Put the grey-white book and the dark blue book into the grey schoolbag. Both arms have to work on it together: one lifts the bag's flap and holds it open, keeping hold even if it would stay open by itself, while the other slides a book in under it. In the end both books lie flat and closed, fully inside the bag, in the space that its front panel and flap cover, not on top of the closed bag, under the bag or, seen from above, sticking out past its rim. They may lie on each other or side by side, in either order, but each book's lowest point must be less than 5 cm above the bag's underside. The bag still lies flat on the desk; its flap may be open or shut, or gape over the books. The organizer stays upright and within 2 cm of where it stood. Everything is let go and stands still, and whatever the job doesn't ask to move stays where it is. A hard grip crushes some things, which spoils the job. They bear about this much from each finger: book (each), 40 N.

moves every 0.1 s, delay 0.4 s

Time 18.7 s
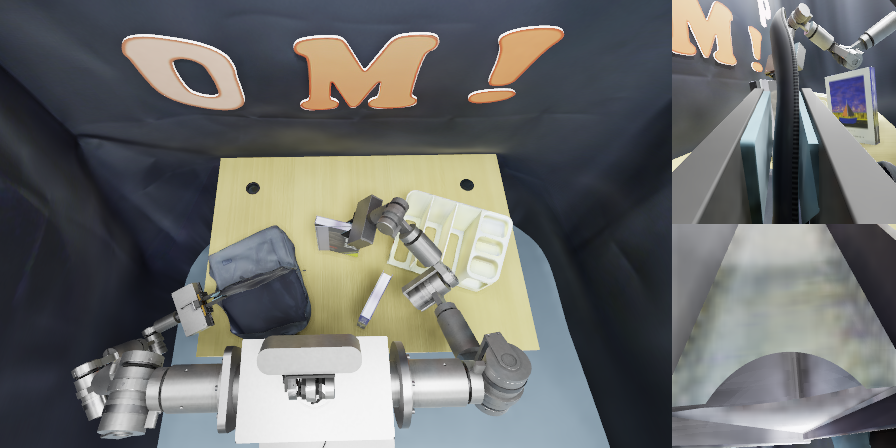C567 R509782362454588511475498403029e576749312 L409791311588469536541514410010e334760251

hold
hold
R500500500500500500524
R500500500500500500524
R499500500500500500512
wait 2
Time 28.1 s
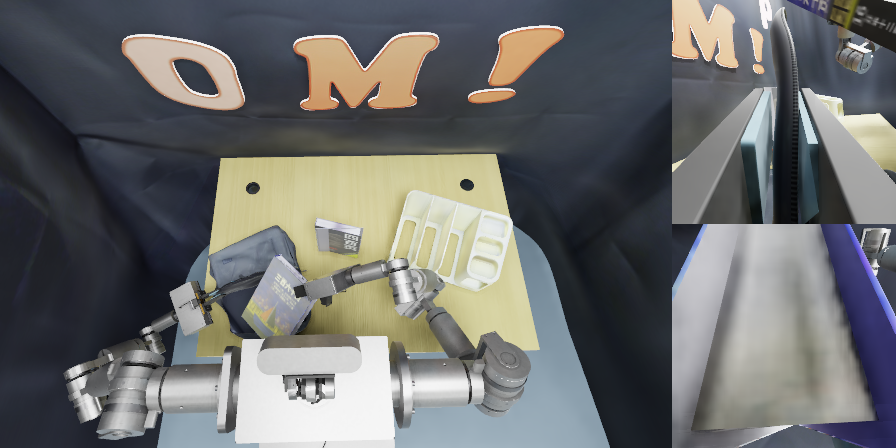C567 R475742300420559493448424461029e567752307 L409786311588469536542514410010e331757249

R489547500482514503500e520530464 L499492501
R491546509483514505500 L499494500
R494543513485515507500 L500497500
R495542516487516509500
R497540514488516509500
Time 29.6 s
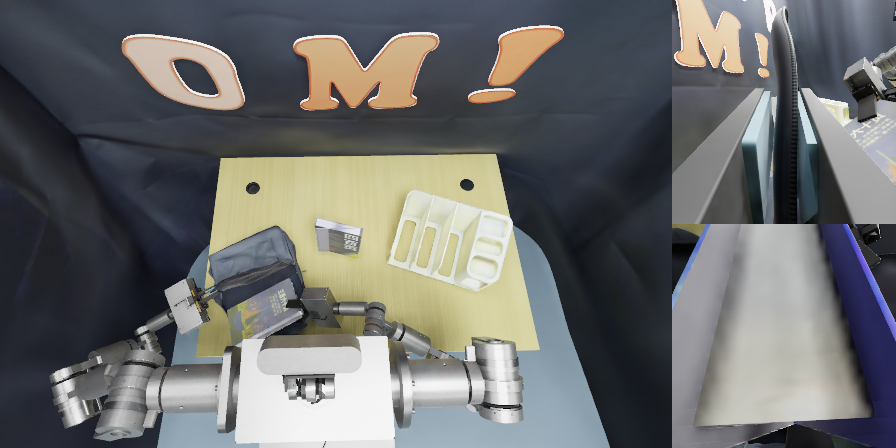C567 R463793300408538508469415543029e578783258 L408779312587469539544514411010e327752247

R496509507
R492518514502503500500
R489523521503504501500
R490524521502503501500
R491524522502503501500
R491518522502502501500
R492513522502501500500
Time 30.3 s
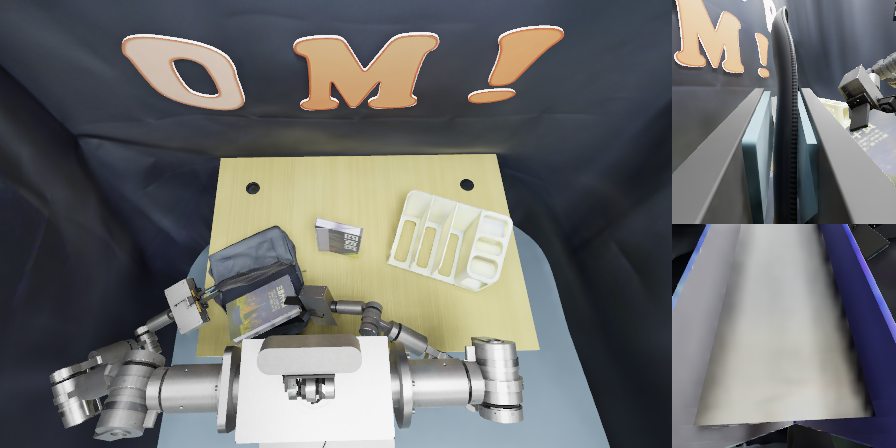C567 R460798304408536513472414542029e577783259 L408779312587469539544514411010e327752247

R493509521502500500500
R493506519502499501500e500491529
R495504514e502492523
R498503509
R499502504
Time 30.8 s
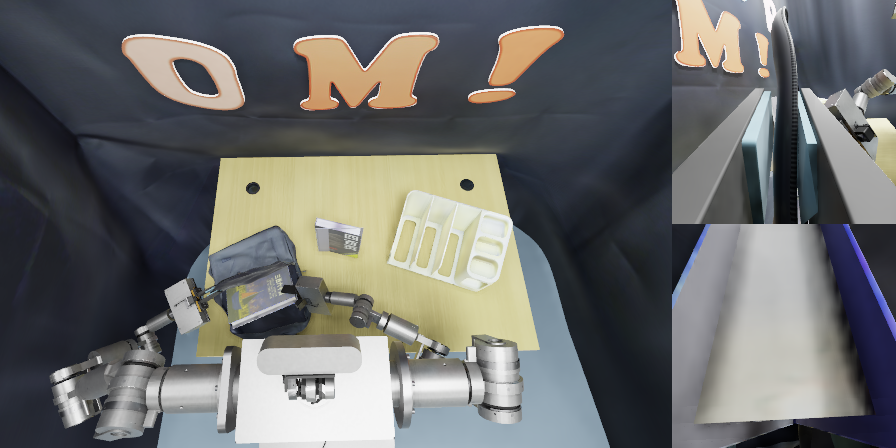C567 R456809316408535518475412540029e574781266 L408779312587469539544514411010e327752247

hold
hold
hold
R500502500502499497514
R501503500504498494513
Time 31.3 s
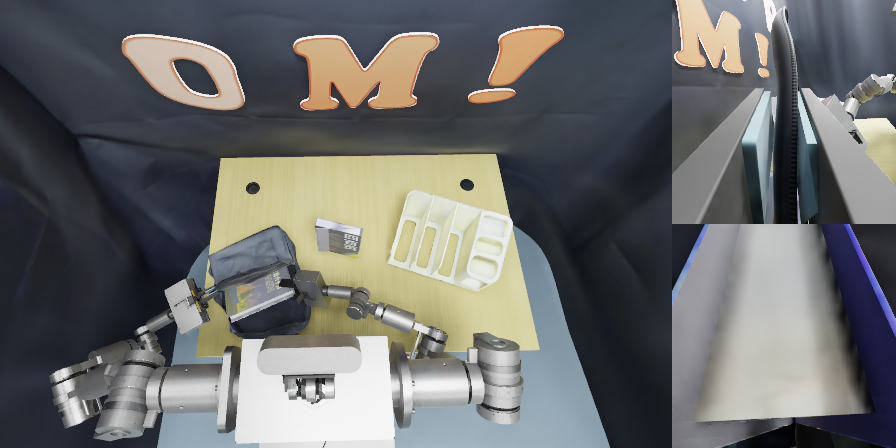C567 R453810321407534518475411539029e573778274 L408779312587469539544514411010e327752247

R501506499505496488520
R502510500507495482514
R501512502507494481520
R501514503507493480514
R502514504506493481516
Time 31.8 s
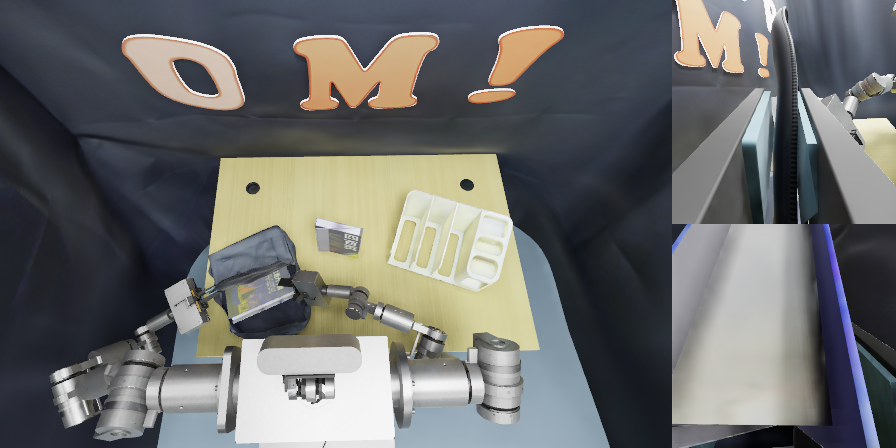C567 R454812321410540517467412534047e571778275 L408779312587469539544514411010e327752247

R501512504505493484511e487482526
R508502504503496490505e501487523
R516491506502499495500
R521487505
R522484503500499499500
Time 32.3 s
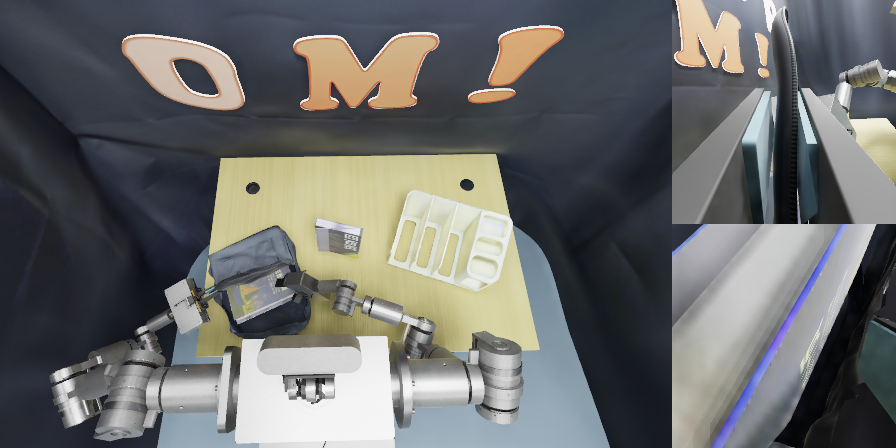C567 R455819322427567513435426518079e564773281 L408779312587469539544514411010e327752247

R527480502
R531476502500498500500
R533472504501495500494e531492517
R533468507502494498494
R533462511503491496489
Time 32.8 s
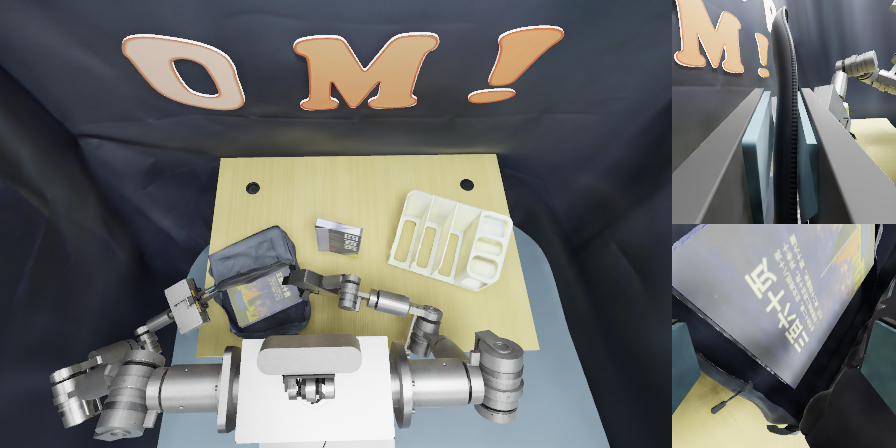C567 R464813323432572512429431514082e570770289 L408779312587469539544514411010e327752247

R533457513504488496489
R533456516506487496493
R534456516508486496500e516473523
R535458518509485497500e516477517
R535460518510484499500
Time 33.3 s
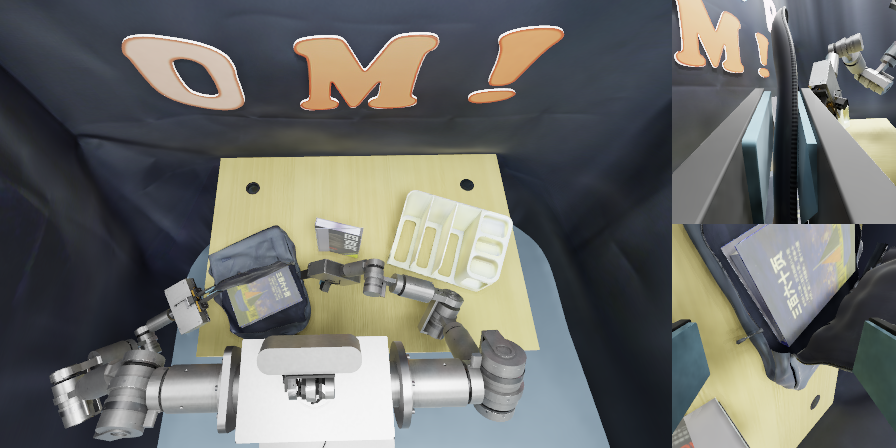C567 R481796326434575505425433503071e584763300 L408779312587469539544514411010e327752247

R537466520512483500500
R537470521514482500500
R534477521515483500500e515492502
R531483521516484501500e510500498
R525490518516485501500
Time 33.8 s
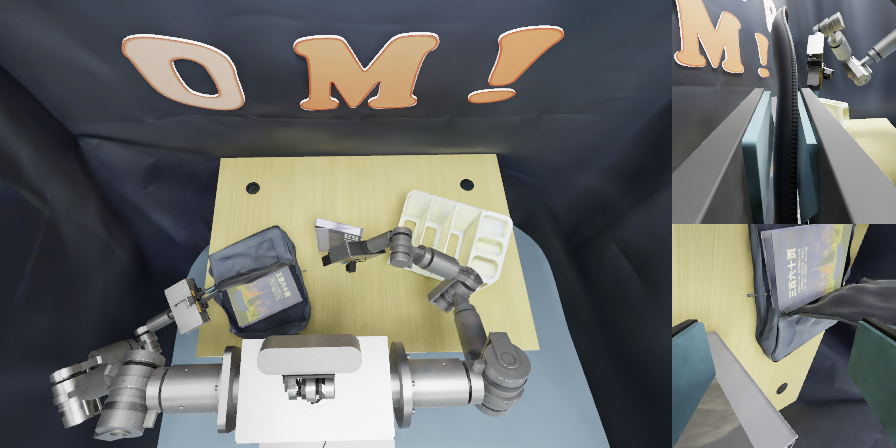C567 R499774335437577499427439469067e594749311 L408779312587469539544514411010e327752247

R522494520517486501500
R519498520518486500500
R516501520518487499500e503506496
R512503519518487497500e496507497
R507505518517486496500
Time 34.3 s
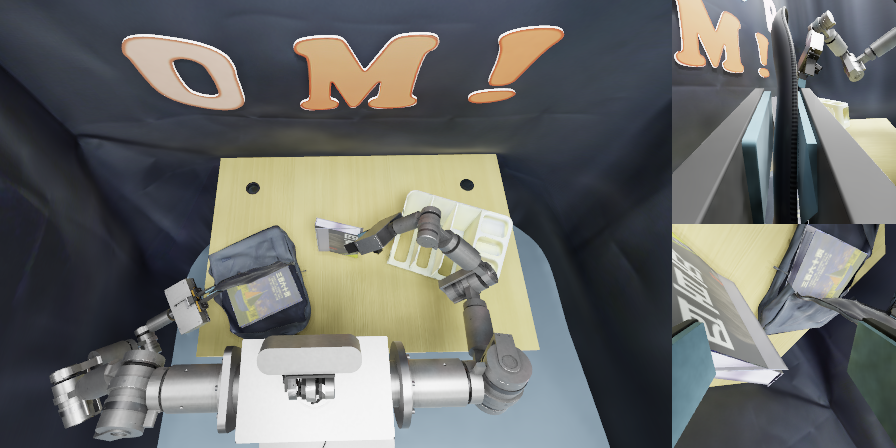C567 R515765346436577502444455431067e602745313 L408779312587469539544514411010e327752247

R499511516515487494500
R492518514513488491500
R490516508509491492500e480504503
R491512504505494494500e480506501
R493506500502497498500
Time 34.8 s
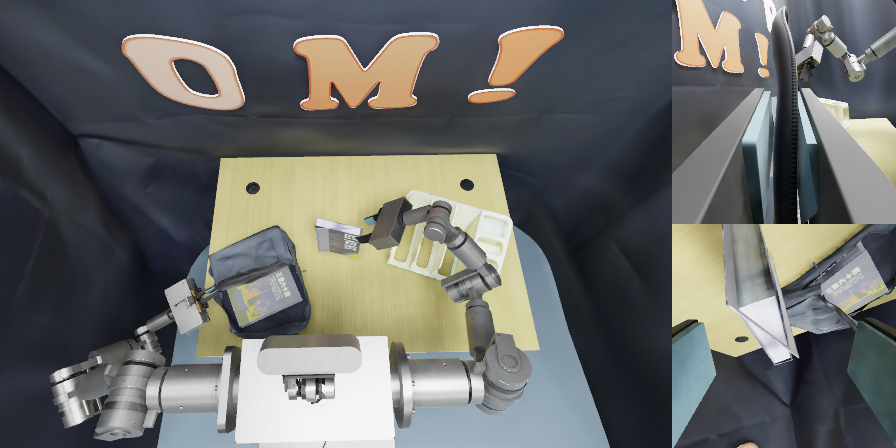C567 R522766357437577511464484408067e604745312 L408779312587469539544514411010e327752247

R498501500
hold
hold
hold
R498504500
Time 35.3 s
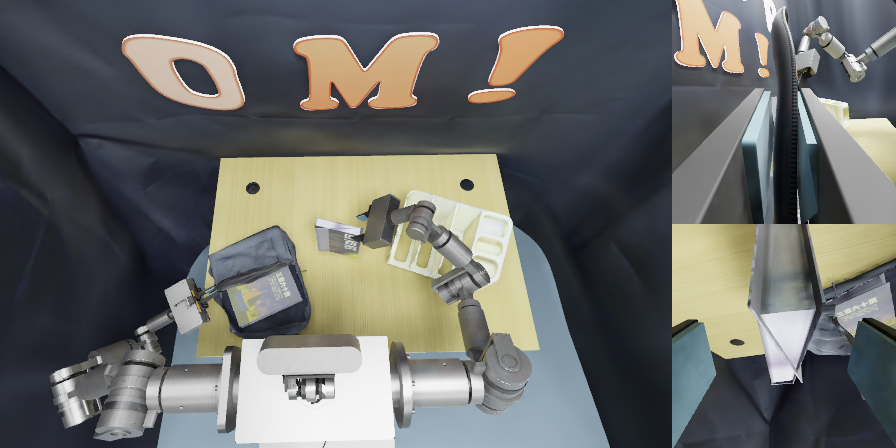C567 R518772360443581514475499403067e597746313 L408779312587469539544514411010e327752247

R495508500
R491514501500500499494
R487519502500500499494
R487520502499499500489e482513494
R488519502499499500489e482514493
R490512500500500501489
R494507500500500500490
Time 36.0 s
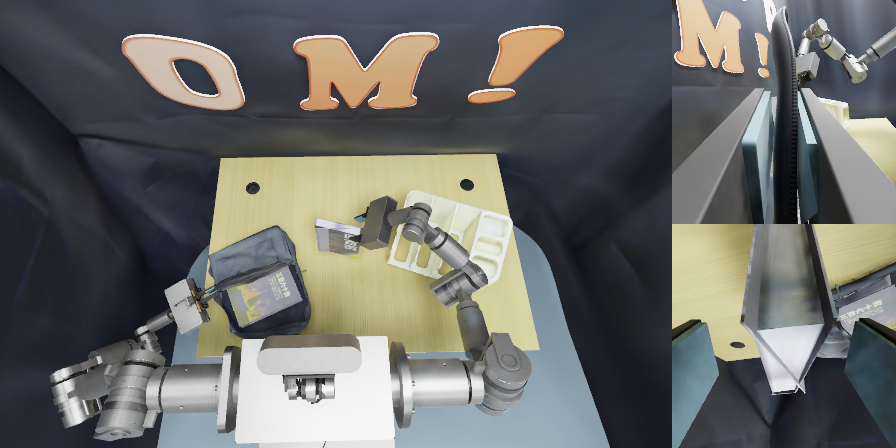C567 R515776361444582515474500403063e595748312 L408779312587469539544514411010e327752247

R498504500500500500489
R499501500500500500489
R500500500500500500489
R500500500500500500489
R500500500500500500489
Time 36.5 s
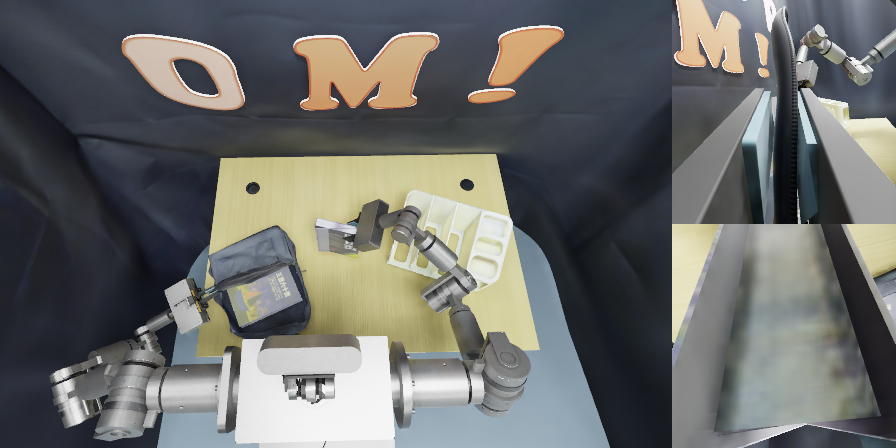C567 R511783361444582514475499403045e590752310 L408779312587469539545514411010e327752247

R500500500500500500489
R500500500500500500489
R500500500500500500494
R500500500500500500494
R500500500500500500494
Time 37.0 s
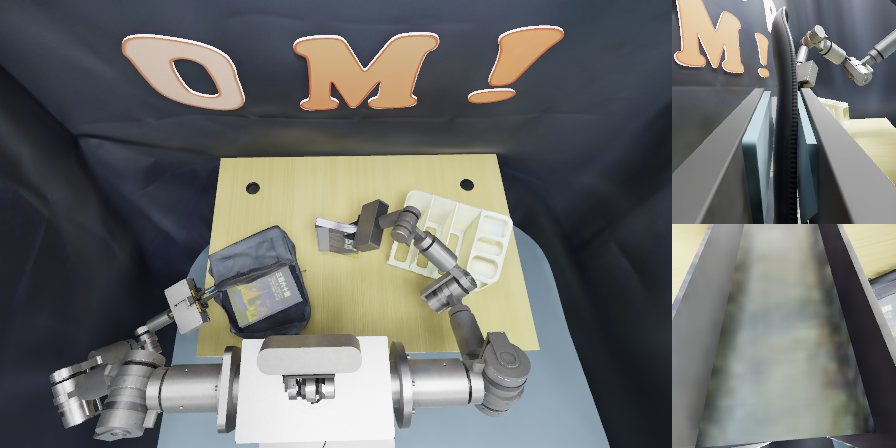C567 R511783361444582514475499403029e590752310 L408779312587469539545514411010e327752247

R500500500500500500504
hold
hold
R500496500
R500491500
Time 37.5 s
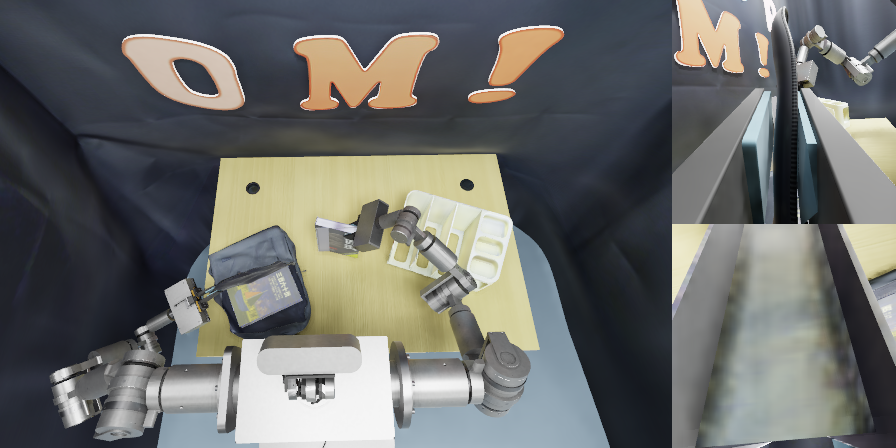C567 R511783361444582514475499403029e590752310 L408779312587469539545514411010e327752247

R501482496497502501500
R503475493494504502500
R507474485489508503500
R509476477484511504500e496501500
R508478475482512504500e493505498
R505479473482513505500
R504482473483513504500
R502484473483514503500
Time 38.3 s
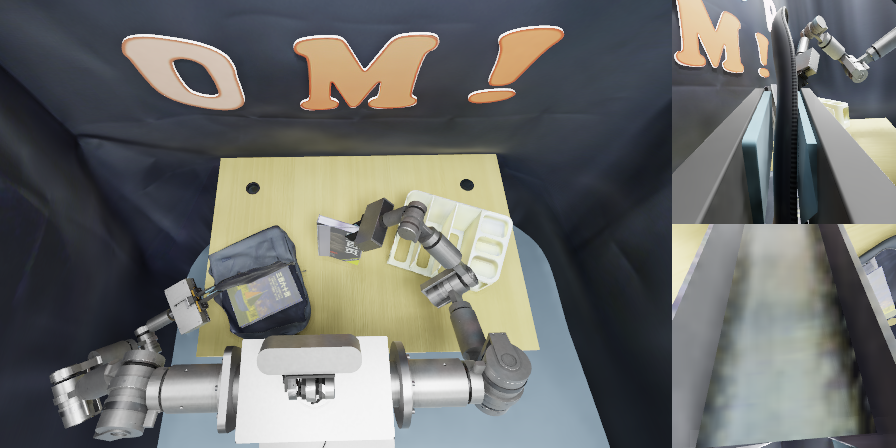C567 R513773356443582508466485407029e590749312 L408779312587469539545514411010e327752247

R499487472483515502500
R496489472484515501500
R492493472485516501500e484511493
R490495472485517501500e483513491
R485499472485517501500
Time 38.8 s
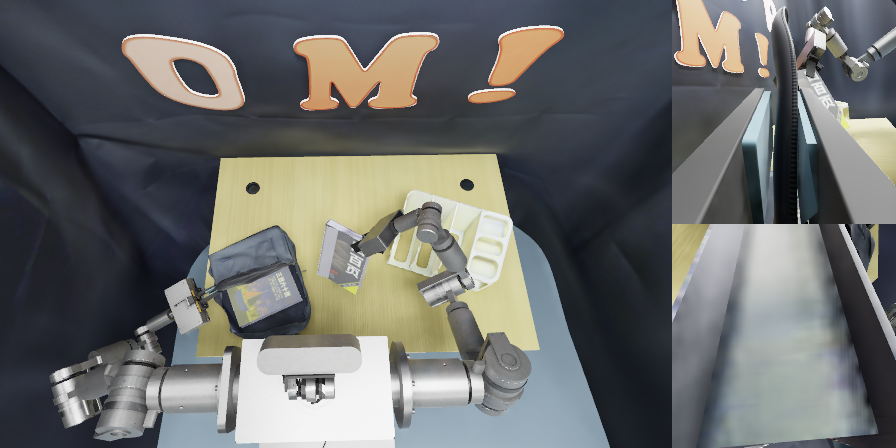C567 R516763342439579496446454430029e588751311 L408779312587469539545514411010e327752247

R483503473486517500500
R480508472487517501500
R477511472487517502500
R472516472487518503500e491521476
R469519472487518504500e494523471
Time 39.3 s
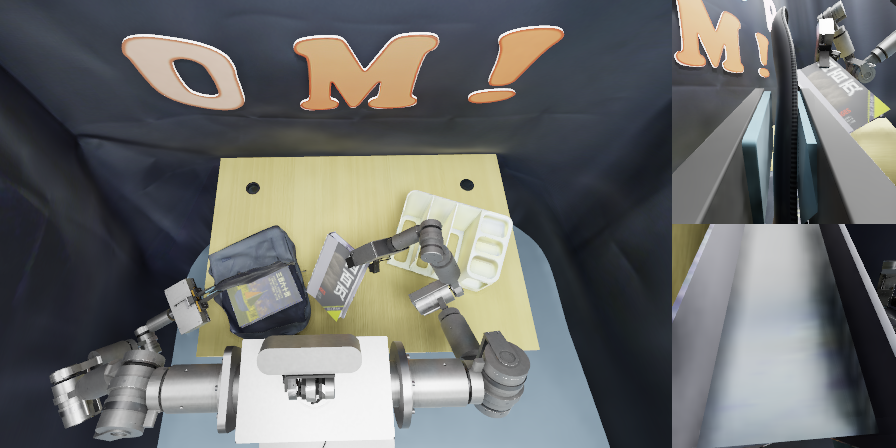C567 R511761326436577493429438467029e581758306 L408779312587469539545514411010e327752247

R468524472487517506500
R463526472488516509500
R461528475489514513500
R460530478491513516500e503528433
R461534484493512517500e510522432
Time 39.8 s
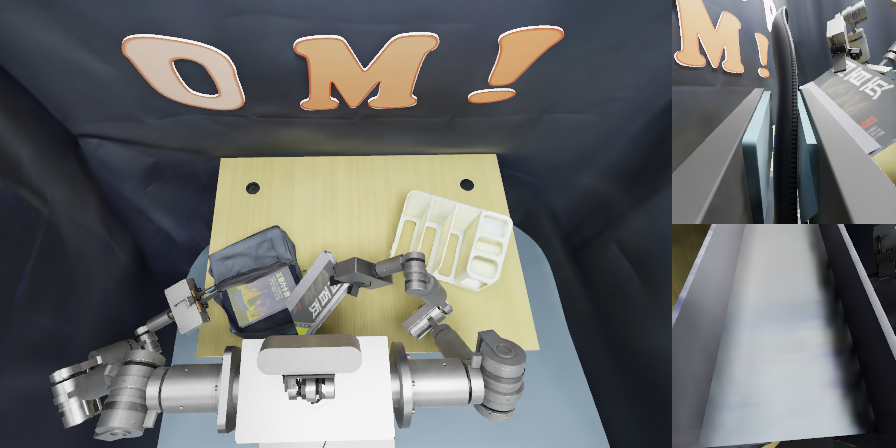C567 R498769312431572498428431509029e575769292 L408779312587469539545514411010e327752247

R463537488494510518500
R467537491495509519500
R469536492497509518500
R478527494498507512500
R487518494498504507500e507500492
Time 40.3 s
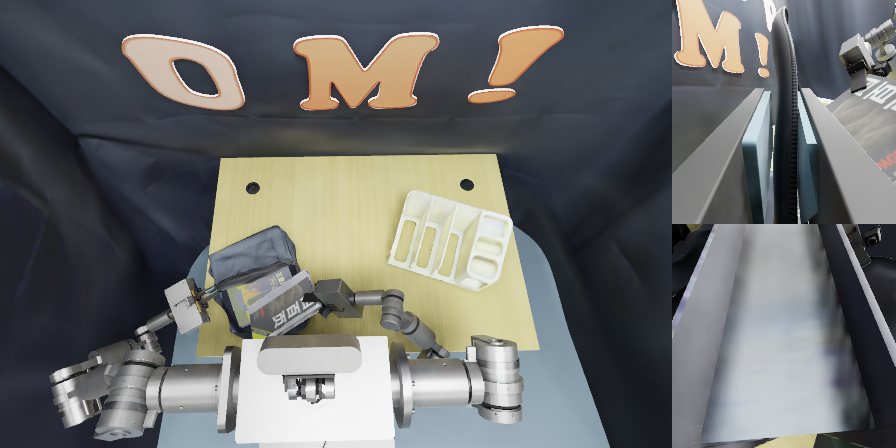C567 R476783302413549508456417536029e574782261 L408779312587469539545514411010e327752247

R494507498500502504500e508501501
R500504498
hold
hold
hold
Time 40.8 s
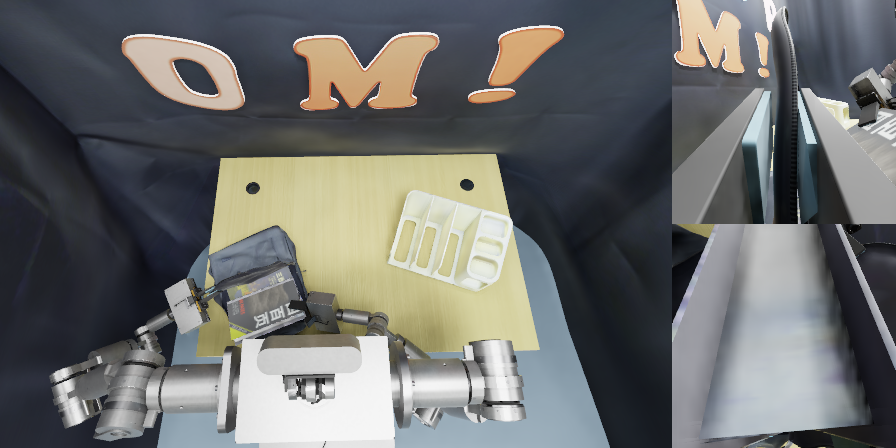C567 R464797300406528518482412543029e576784242 L408779312587469539545514411010e327752247

R498503504
R496507507501500501500
R493514513502500502500
R491520518502500502500
R492518521502500501500
R492514521502500501500e503496536
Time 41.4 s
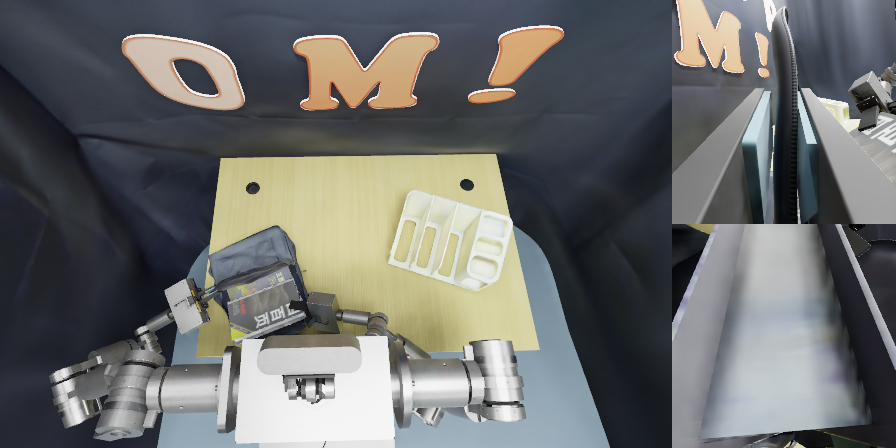C567 R464798300405527518483411543029e577784244 L408779312587469539545514411010e327752247

R492509521e502495534
R493505520502499500500
R493502519503499500500
R494503518
R495502513
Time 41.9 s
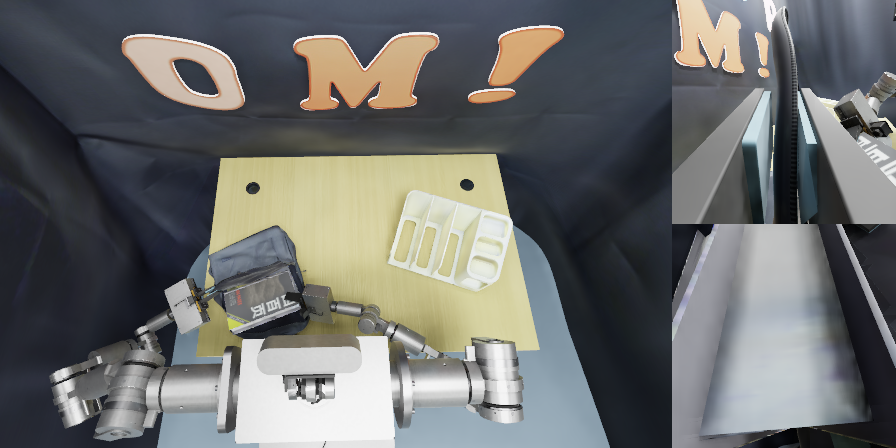C567 R459806310405523519486410540029e577783258 L408779312587469539545514411010e327752247

R497501508501500501500
R499500504
hold
hold
hold
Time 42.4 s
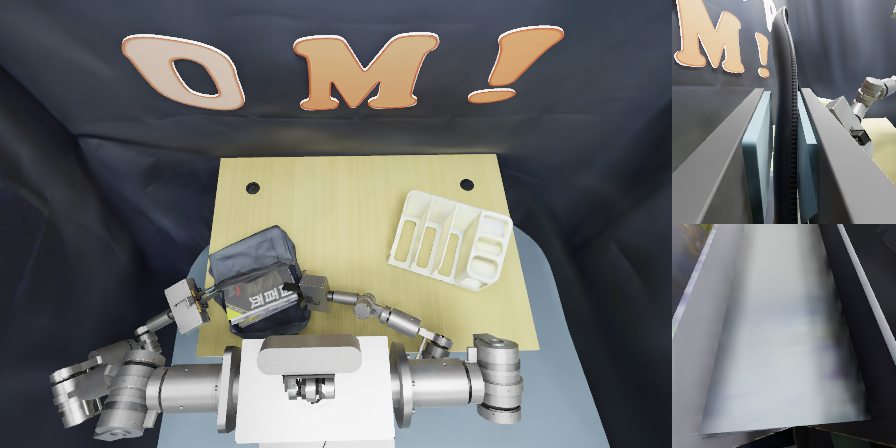C567 R456809318404523518486409538029e576780270 L408779312587469539545514412010e327752247

R500500500502500496514
R500501500503499493513
R500501500506497489520
R501501501508496484514
R500502501508495481520
